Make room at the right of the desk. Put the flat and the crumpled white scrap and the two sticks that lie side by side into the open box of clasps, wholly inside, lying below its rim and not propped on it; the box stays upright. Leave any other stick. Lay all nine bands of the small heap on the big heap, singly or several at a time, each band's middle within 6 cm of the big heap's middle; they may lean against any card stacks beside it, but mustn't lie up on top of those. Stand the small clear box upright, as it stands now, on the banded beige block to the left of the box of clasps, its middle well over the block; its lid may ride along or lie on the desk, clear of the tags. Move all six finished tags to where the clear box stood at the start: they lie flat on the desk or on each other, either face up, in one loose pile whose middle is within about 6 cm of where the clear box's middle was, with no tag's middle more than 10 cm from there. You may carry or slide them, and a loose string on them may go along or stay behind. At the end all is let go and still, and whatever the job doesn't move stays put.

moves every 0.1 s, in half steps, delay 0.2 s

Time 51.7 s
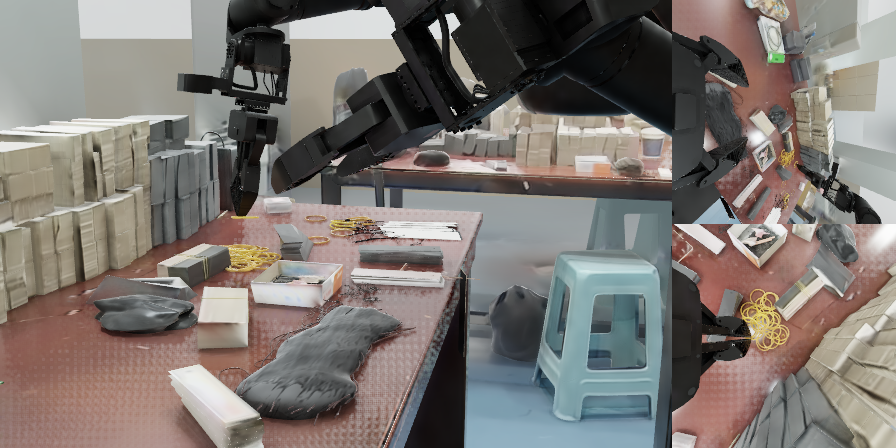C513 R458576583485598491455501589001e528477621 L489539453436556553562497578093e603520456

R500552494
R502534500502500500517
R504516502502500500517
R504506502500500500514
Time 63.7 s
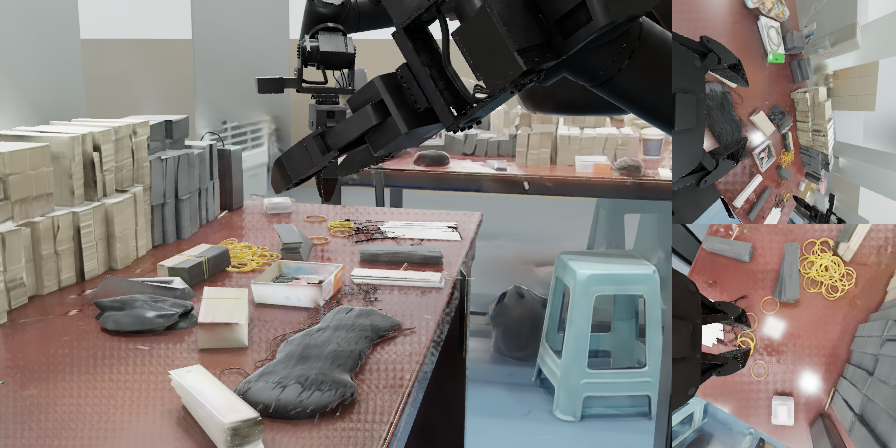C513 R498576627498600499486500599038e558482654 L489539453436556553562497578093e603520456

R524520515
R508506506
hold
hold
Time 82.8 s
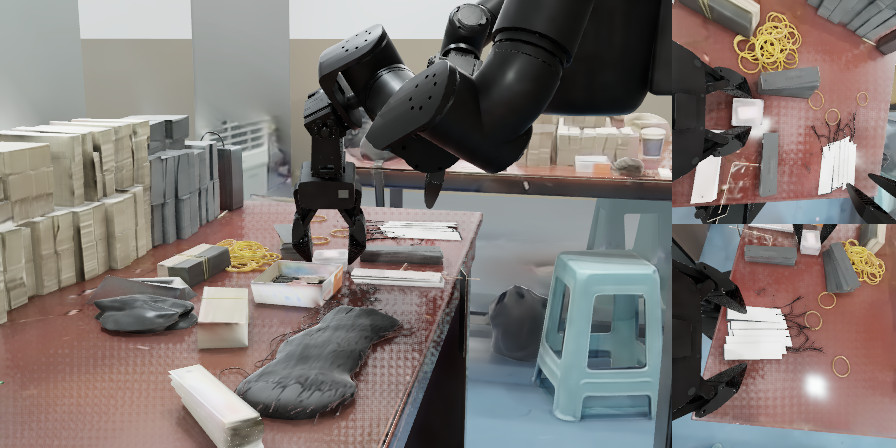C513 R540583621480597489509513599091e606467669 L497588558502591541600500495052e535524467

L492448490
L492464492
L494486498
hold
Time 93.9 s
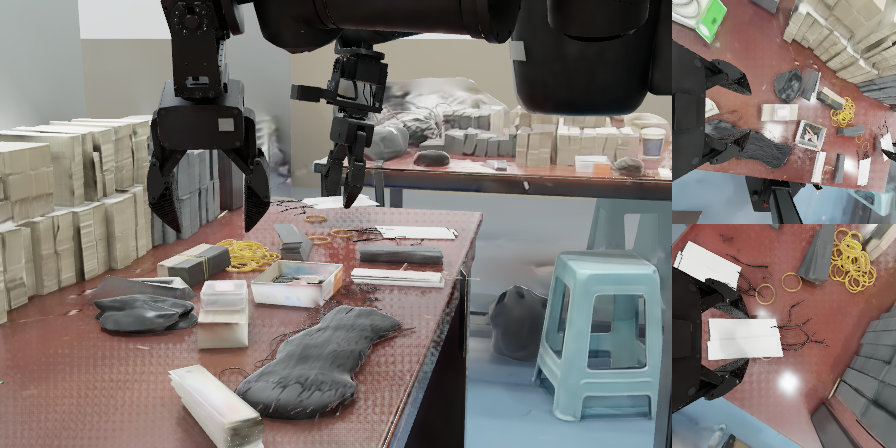C513 R495584642483598491458501591073e573482662 L466554467498591541600500505065e549489417

R422506572504468498490
R430510572504472498490
R447522557502486498490
R461532547
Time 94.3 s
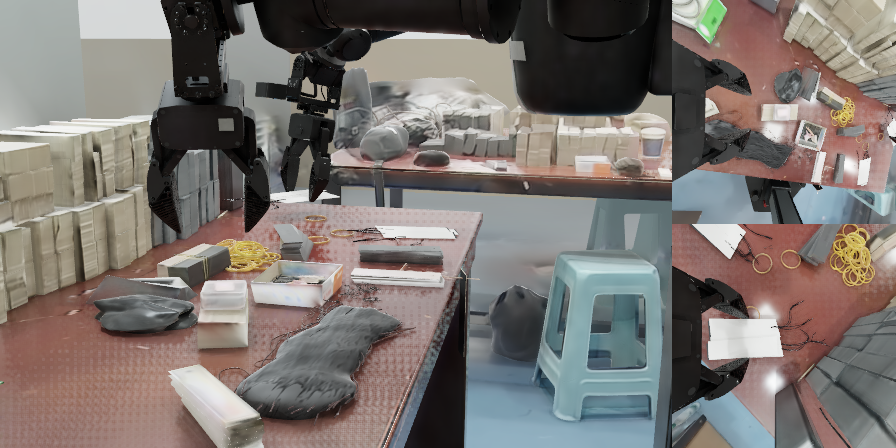C513 R479584653484598488440500580073e562480657 L466554467498591541600500505065e549489417

R481536526
R496536512
R506526506502500498514e498522488
R508514502502500498508
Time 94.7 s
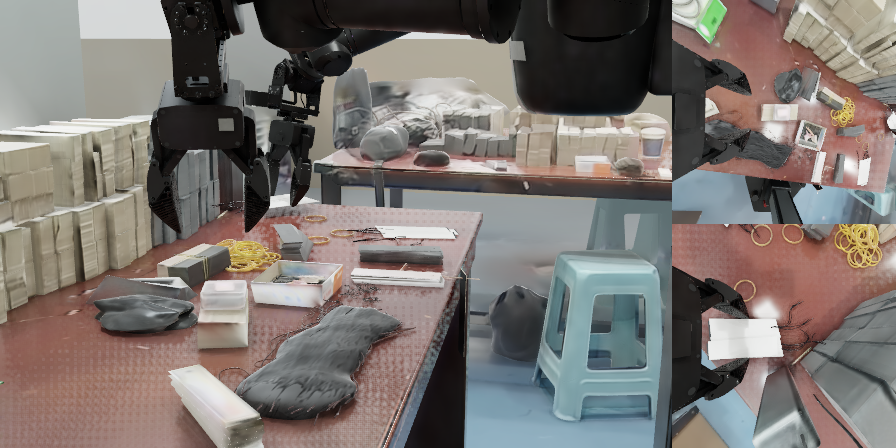C513 R471588660484598488437500578073e553483651 L466554467498591541600500505065e549489417

R504504498500500498506
R504502498
hold
hold
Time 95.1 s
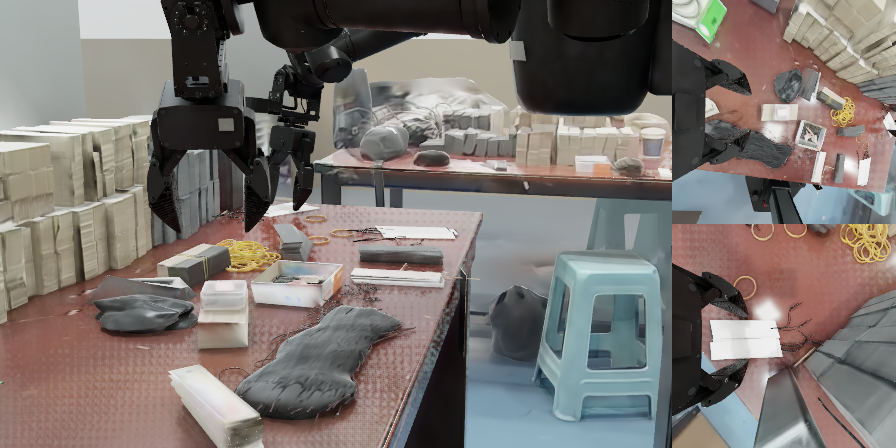C513 R471590661485598488437500577081e553485650 L466554467498591541600500505065e549489417

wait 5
R504474498
R506448494
R533452469498514502500
R567472440498530502500
R594492420498534502500
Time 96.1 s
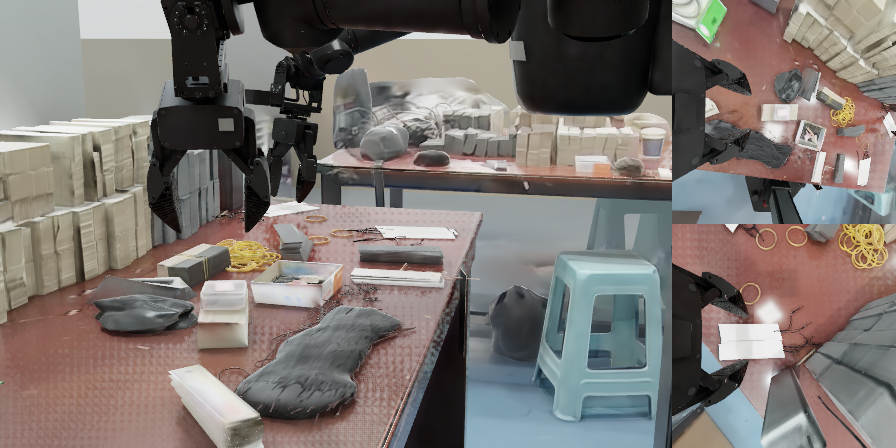C513 R474585660486598490439499579081e556483653 L466554467498591541600500505065e549489417

R596498414498532502500
R600500416496534500506
R600500418496536500506e584558502
R600502422496536500507e588558496
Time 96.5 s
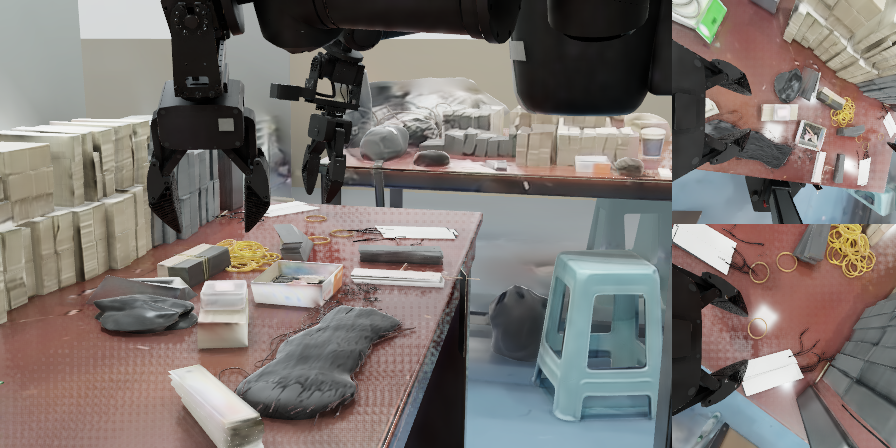C513 R492583647483598494461498592081e572485660 L466554467498591541600500505065e549489417

R602504418496538500500
R608504421498538500500
R614506421498538498500
R616510423498534496500
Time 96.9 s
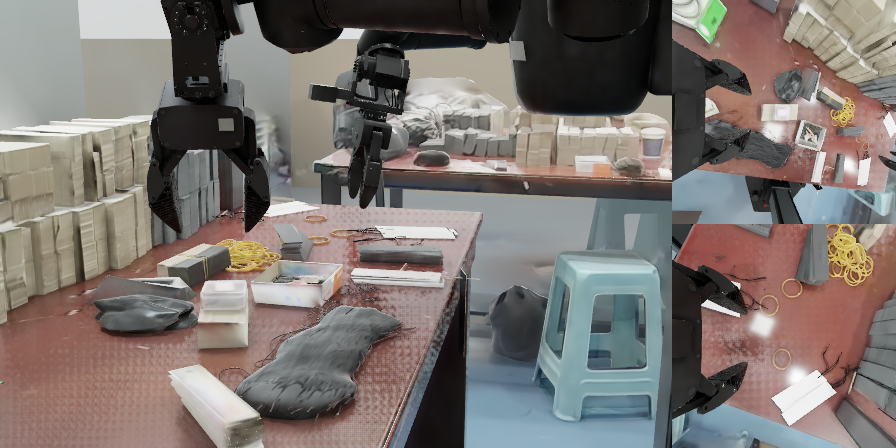C513 R510583631480598498486499599088e588493660 L466554467498591541600500505065e549489417

R610510425498530496500
R591512438498516496500
R573512450e542502493
R535506477e524506493
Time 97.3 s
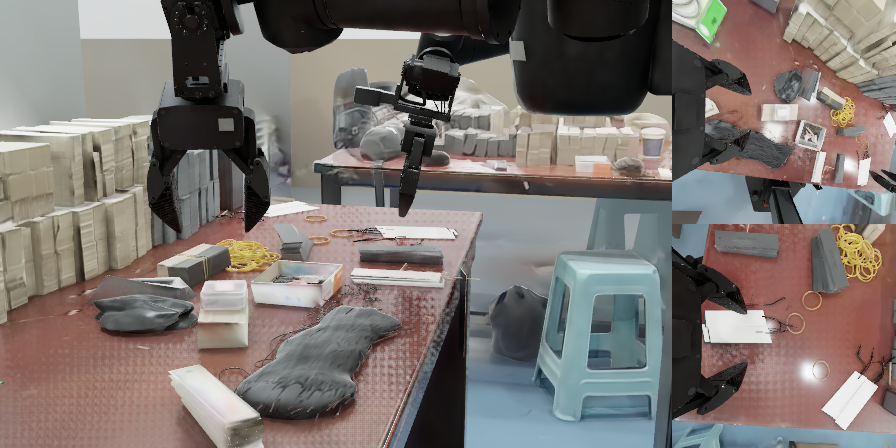C513 R532585615481598502511500599089e604493661 L466554467498591541600500505065e549489417

R512502490
hold
hold
hold
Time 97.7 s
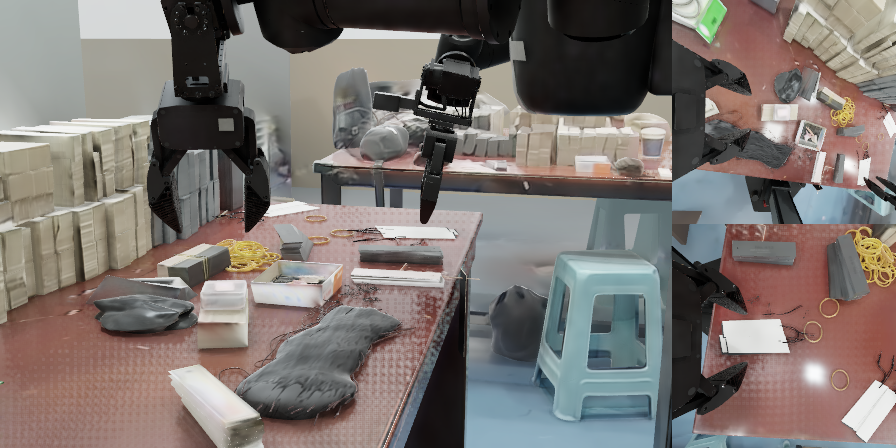C513 R537586612482598502511500599089e608494660 L466554467498591541600500505065e549489417

R490514498
R480530494
R484534494
R492530496
R498516492
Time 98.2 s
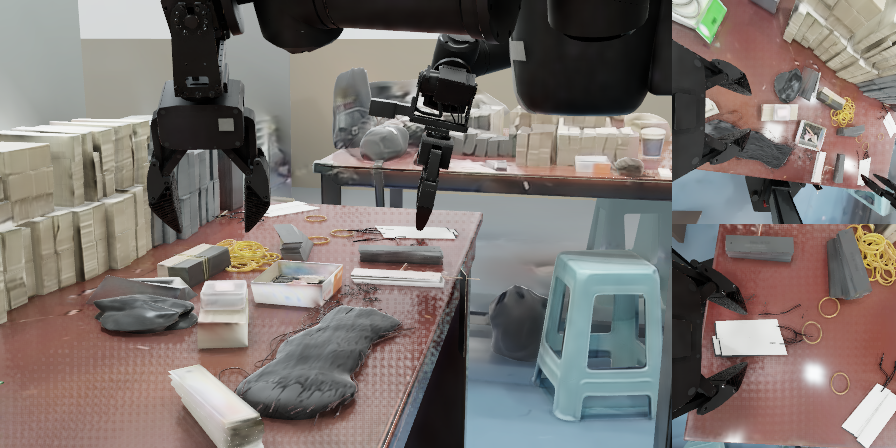C513 R535589612482598502511500599089e607497658 L466554467498591541600500505065e549489417

R500506484
R498500480
R497500478
R497498476
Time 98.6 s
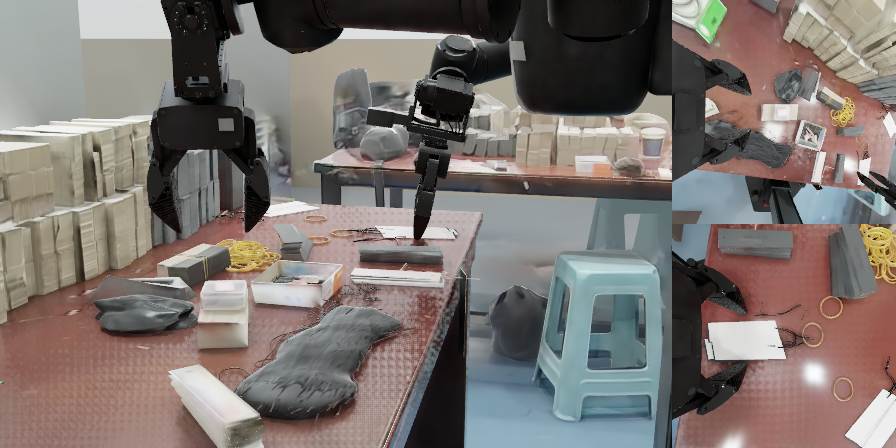C513 R534593610482598503511499599089e606500656 L466554467498591541600500505065e549489417

R497498476
R498500486502498500500
R498500498506500500500
R500500518
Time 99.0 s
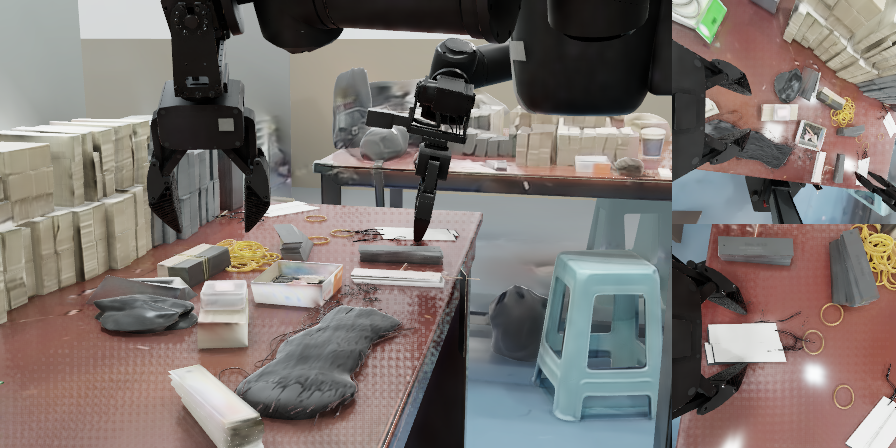C513 R534593607482598503511499599089e605502655 L466554467498591541600500505065e549489417

R503500532
R503500536
R503500526
R502502512496500500500
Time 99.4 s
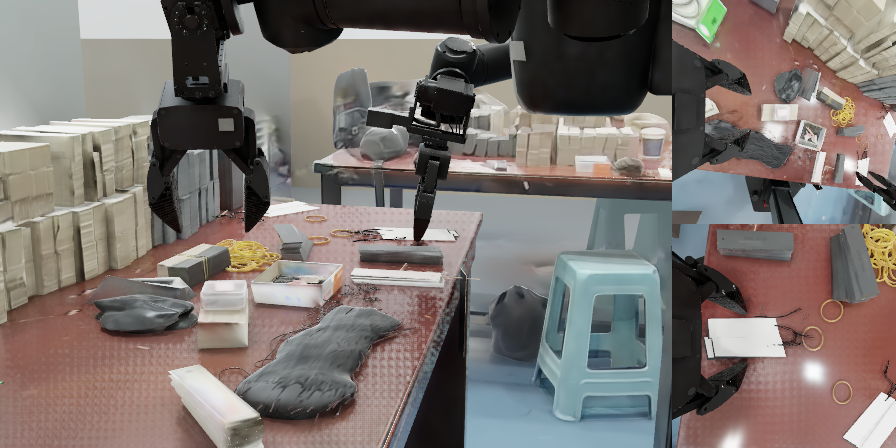C513 R534592610482598505511497599089e605501655 L466554467498591541600500505065e549489417

R502504506494498500500
R502500506
R502496502
R502494498500500500494
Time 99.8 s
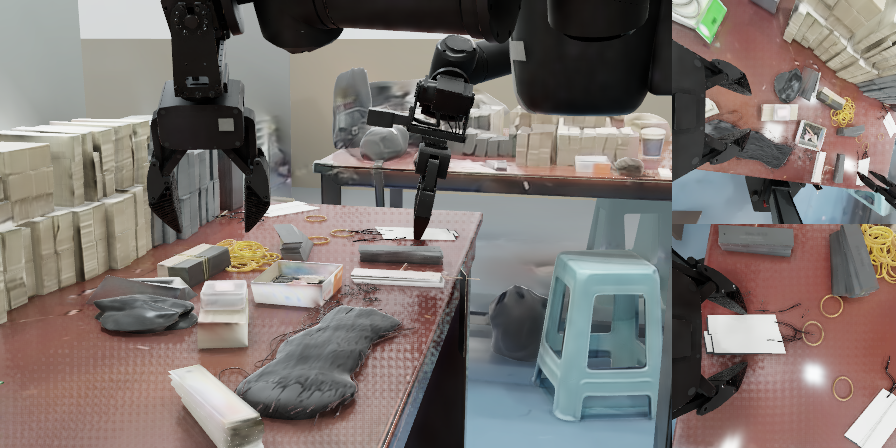C513 R534593612481598502510500599089e606499657 L466554467498591541600500505065e549489417

R502494494500500500494
R502494494500502500490
R500494494498500500492
R502494494498500500487
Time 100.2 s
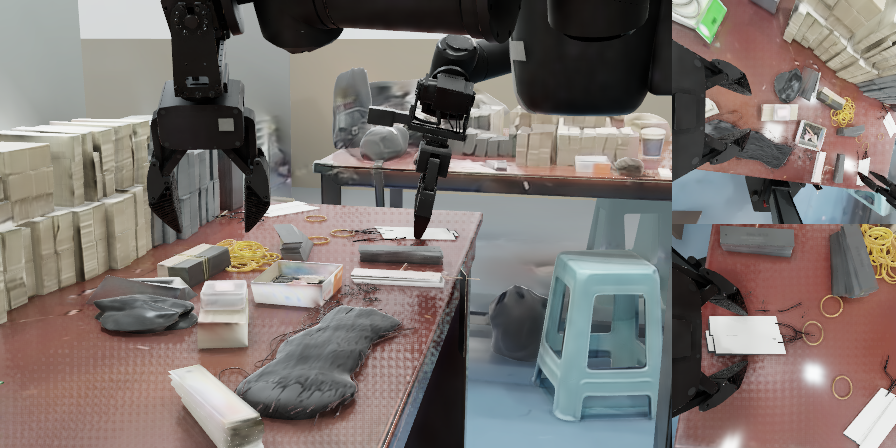C513 R534592612481598503510499599084e606498657 L466554467498591541600500505065e549489417

R500494498500500500490e506504498
R500496500500500500480
R502498498500500500484
R502500500500500500487
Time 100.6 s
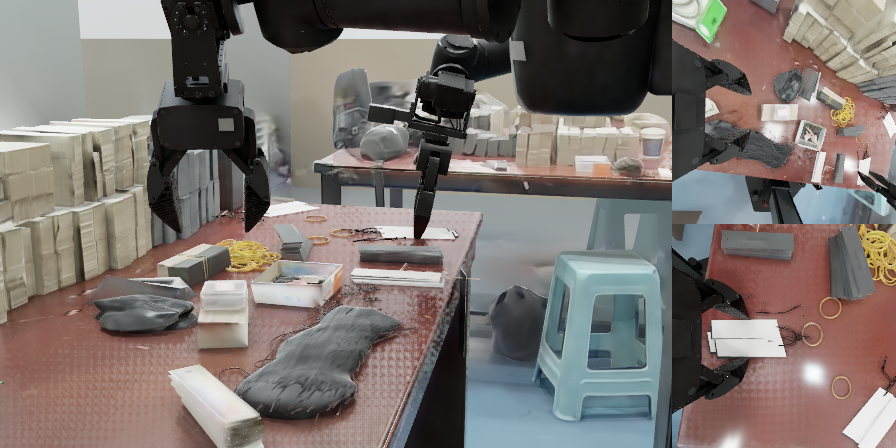C513 R534591611481598502510500599071e607499657 L466554467498591541600500505065e549489417

R502500498500500500487
R500500500500500500487
R500496500
R500492500
R500482500
R500474500
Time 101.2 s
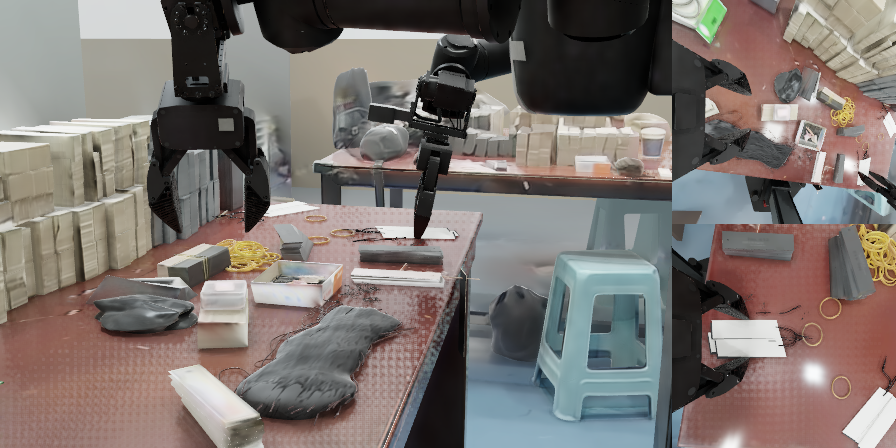C513 R535591611481598502510499599070e607499657 L466554467498591541600500505065e549489417

R498482500
R496492500
hold
hold
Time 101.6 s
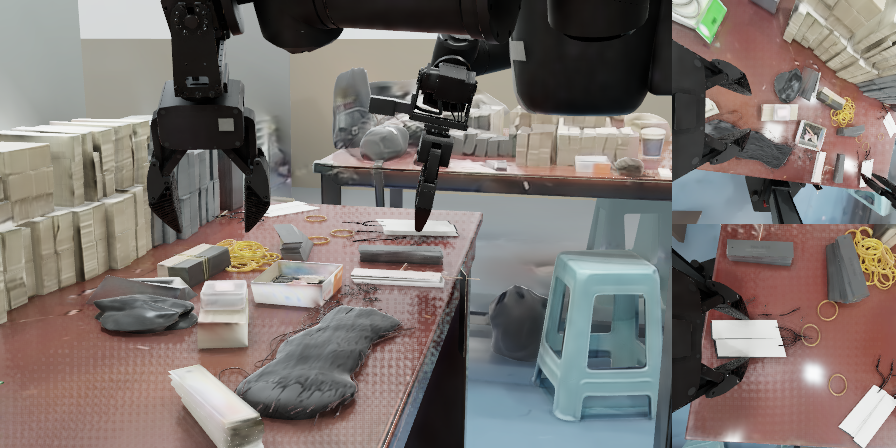C513 R535587611481598502510499599070e607498657 L466554467498591541600500505065e549489417

R498504488
R495510476
R499514478
R500512490
R498506498500500500514
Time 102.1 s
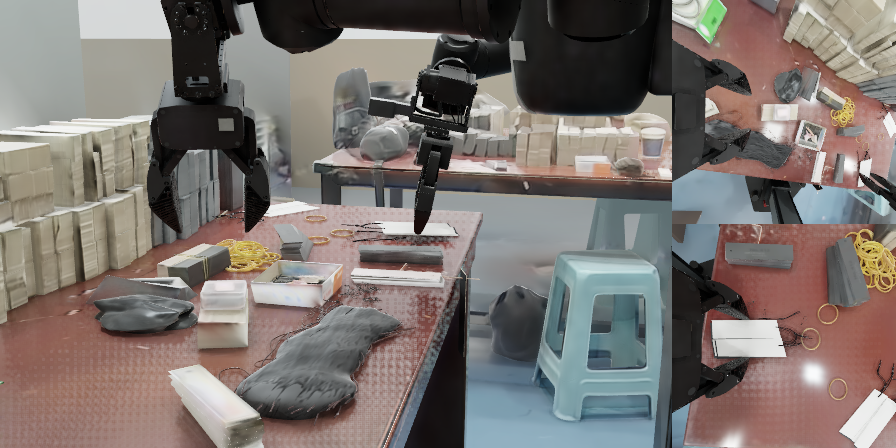C513 R534588608481598502510500599070e607500656 L466554467498591541600500505065e549489417

R500504498500500500505
hold
hold
hold
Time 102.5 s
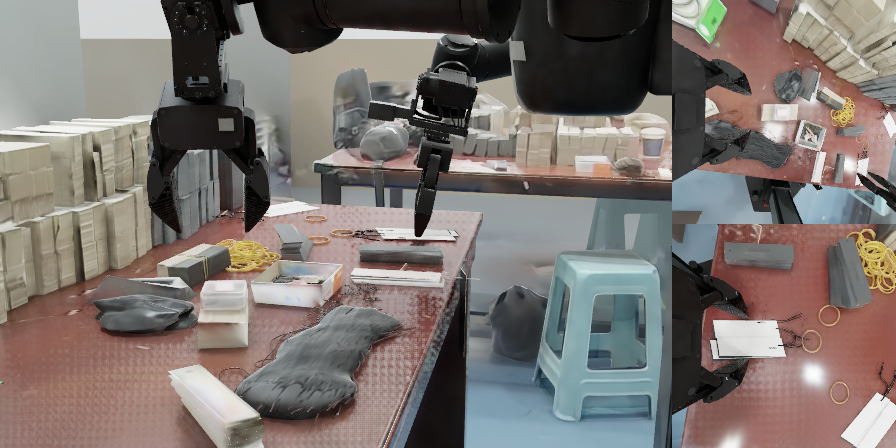C513 R534589608481598502510499599076e606501655 L466554467498591541600500505065e549489417

hold
hold
hold
R498504502500500500507
